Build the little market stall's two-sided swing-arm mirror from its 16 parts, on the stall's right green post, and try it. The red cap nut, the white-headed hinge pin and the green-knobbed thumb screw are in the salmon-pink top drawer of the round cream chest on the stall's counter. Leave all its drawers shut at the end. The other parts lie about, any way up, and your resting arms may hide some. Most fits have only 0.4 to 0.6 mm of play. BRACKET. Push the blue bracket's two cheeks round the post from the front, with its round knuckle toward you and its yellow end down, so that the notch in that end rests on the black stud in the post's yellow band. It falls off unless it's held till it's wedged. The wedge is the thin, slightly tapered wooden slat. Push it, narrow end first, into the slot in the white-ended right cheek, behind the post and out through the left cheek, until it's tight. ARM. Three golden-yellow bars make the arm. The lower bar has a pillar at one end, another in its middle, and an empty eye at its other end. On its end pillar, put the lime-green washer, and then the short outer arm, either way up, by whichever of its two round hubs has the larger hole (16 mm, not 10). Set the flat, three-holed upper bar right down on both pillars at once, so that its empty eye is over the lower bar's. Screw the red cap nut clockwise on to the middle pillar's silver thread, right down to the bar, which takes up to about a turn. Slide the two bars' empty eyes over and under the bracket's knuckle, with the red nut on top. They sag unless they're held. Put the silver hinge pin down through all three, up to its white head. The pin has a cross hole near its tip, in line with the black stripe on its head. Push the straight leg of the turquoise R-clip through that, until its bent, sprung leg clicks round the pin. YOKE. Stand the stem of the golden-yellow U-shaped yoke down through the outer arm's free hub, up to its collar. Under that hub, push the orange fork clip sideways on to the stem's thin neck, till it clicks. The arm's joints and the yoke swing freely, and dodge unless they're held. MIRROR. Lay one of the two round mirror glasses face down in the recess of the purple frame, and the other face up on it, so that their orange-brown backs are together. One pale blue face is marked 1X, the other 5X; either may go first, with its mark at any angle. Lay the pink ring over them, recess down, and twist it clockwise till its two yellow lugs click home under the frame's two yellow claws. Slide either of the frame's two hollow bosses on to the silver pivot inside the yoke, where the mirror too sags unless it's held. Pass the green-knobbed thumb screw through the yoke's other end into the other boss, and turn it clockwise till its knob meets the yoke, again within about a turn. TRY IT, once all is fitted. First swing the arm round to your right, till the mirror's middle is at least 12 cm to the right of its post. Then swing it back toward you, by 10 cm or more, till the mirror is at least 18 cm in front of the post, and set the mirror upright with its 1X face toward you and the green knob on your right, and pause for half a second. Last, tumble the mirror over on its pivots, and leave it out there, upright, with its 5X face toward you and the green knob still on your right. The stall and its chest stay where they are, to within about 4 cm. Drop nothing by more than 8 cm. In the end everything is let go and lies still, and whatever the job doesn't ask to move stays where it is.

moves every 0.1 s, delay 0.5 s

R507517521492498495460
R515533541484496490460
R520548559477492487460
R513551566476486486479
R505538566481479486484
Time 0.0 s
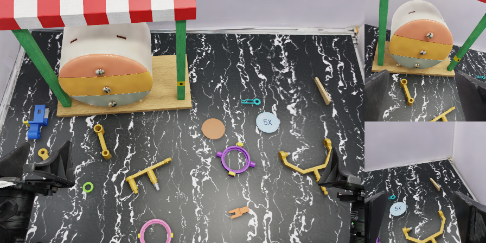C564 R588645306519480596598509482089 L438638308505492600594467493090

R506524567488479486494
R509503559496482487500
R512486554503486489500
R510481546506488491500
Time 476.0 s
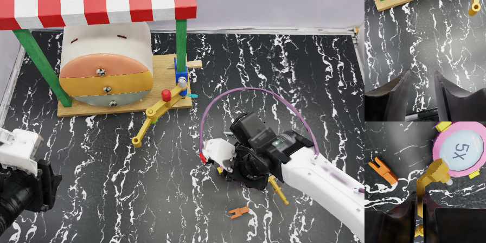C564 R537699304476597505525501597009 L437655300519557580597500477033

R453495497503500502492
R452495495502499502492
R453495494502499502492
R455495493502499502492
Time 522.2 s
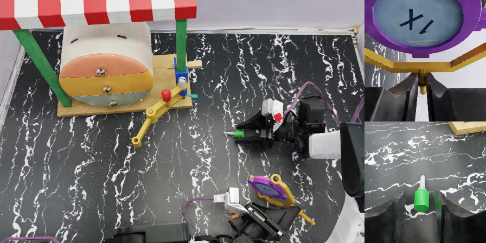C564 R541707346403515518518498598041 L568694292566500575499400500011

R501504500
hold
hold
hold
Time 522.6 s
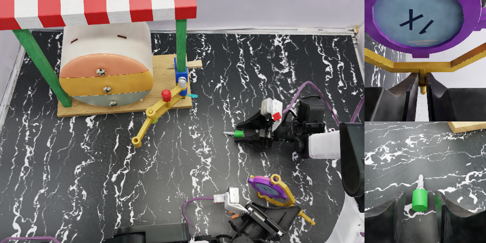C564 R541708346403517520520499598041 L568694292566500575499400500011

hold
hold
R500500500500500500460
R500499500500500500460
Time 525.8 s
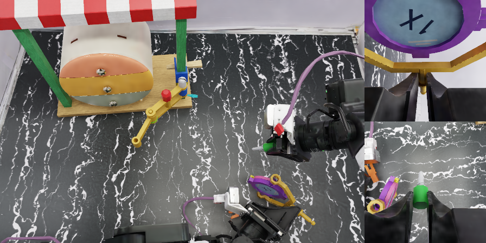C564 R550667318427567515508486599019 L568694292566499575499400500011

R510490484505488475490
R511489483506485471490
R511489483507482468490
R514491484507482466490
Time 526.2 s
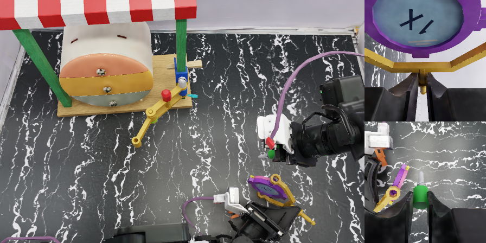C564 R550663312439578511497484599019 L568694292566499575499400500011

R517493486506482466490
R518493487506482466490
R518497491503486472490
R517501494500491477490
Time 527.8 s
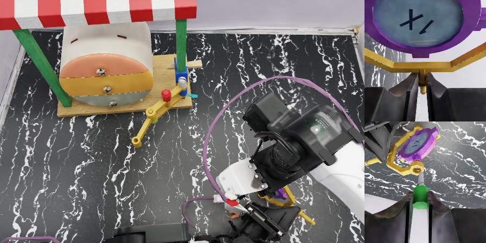C564 R551663303495600502452496588019 L568694292566499575499400500011

R503499498
R502499499
hold
hold
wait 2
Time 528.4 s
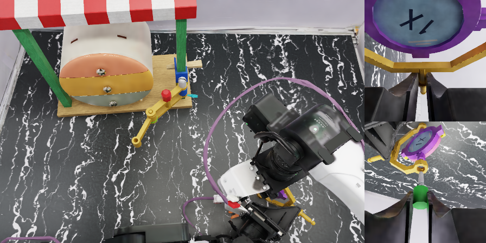C564 R553663302497600500451499587019 L568694292566499575499400500011

R499500502500502501490 L500501500
R499502503500504501490
R498503502500503501490
R498504502
R497506501
R497507501
R497510501
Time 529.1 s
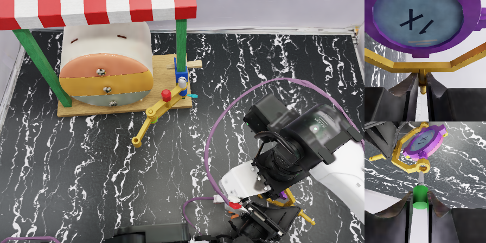C564 R553663302498600499451500587019 L568694292566499575499400500011

R496510502
R496510502501502502490
R495509502501502503490
R496510501501502503490
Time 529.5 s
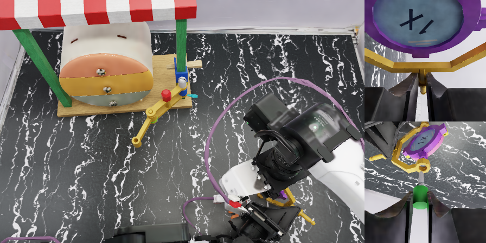C564 R554664302498600498452501587019 L568694292566499575499400500011

R496510501501502502490
R496507501502502503490
R496503501502502503490
R496501501502502503490
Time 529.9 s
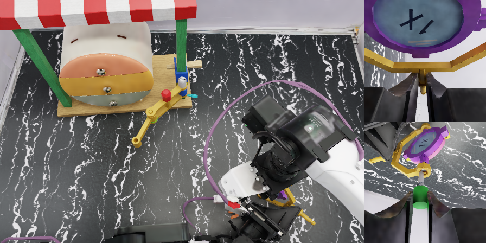C564 R553667302499600498452501587019 L568694292566499575499400500011

R496500500502502503490
R496500500502502503490
R496500500502502503490
R497500500501501502490
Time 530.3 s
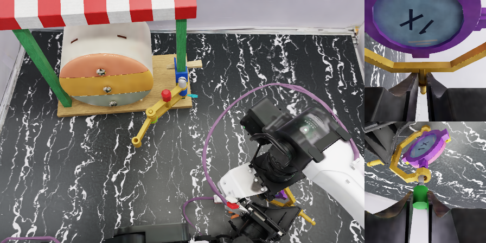C564 R553669302499600497452502587019 L568693292566499575499400500011

R497500499
R498500499
hold
hold
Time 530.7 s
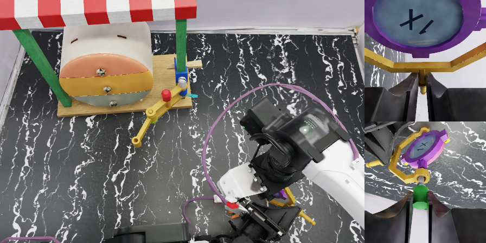C564 R553669302499600498452501588018 L568693292566499575499400500011

hold
R500501499500502500490
R499502500500505500490
R499503500500504500490
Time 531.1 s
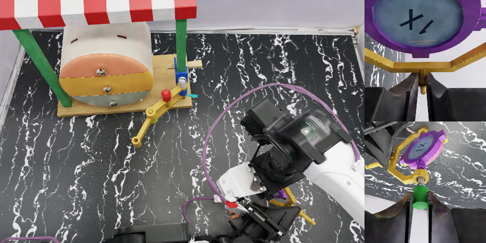C564 R553669303497600499453500588018 L568693292566499575499400500011

R499503500
R499504500
R499504501
R499503501
R499503501
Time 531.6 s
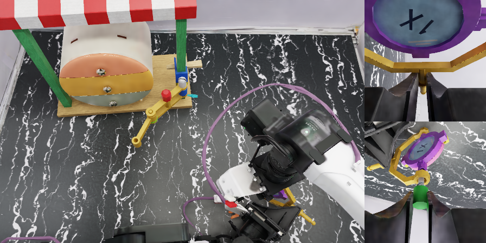C564 R553670302497600498456500590018 L568693292566499575499400500011

R499503501
R499503500
R499502500
R499502500
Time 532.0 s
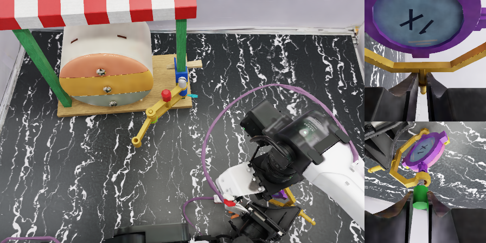C564 R553671302497600498457500590018 L568693292566499575499400500011

R499502500
R499503500
R499504500
R499504500
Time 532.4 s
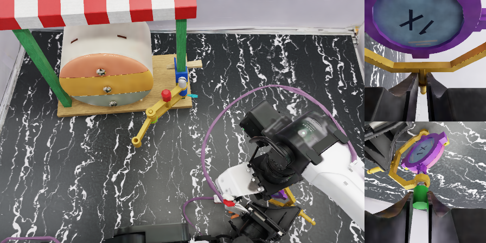C564 R553672302497600498457500590018 L568693292566499575499400500011

R499504500
R500500500
hold
hold
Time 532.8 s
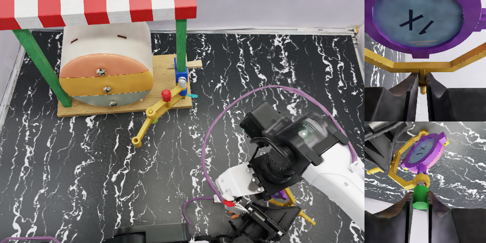C564 R553672302497600499457500590018 L568694292566499575499400500011

hold
R499500502500512500490
R499501503500524500490
R499502504500534501490
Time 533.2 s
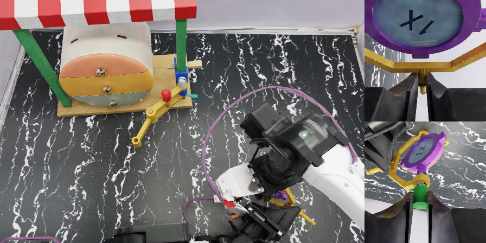C564 R553672302497600499457499590018 L568694292566499575499400500011

R498502504499540500490
R498502503498542500490
R498500503498544500490
R498499503499544501490
R498499503499544501490
R499499504499544501490
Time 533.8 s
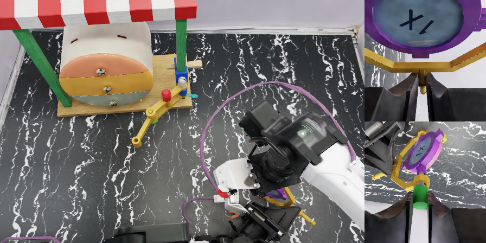C564 R553672303496600501474498597018 L568694292566499575499400500011

R499499504499544500490
R499499504499545500490
R499499504499544500490
R499499504499544500490
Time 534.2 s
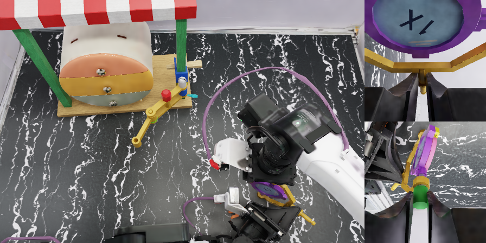C564 R553673303497600501518500598018 L568694292566499575499400500011

R499499504499544500490
R500499504499544499490
R500499504499544499490
R500499504499544499490
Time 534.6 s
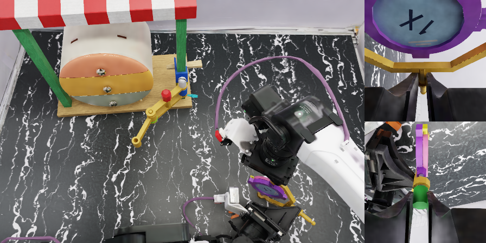C564 R554673304497600501552501586018 L568694292566499575499400500011

R500499504499544499490
R500499503499544499490
R501499503499544499490
R501500503499544499490
